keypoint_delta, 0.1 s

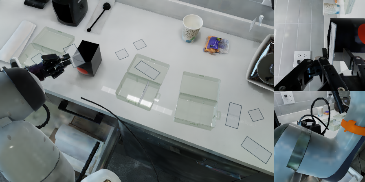R -279 842 571, 87 -1 49, 1 100 0, 31. Camera 962, 0 89 45, 100 0 0

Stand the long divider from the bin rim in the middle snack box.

R504497502498506504497497504
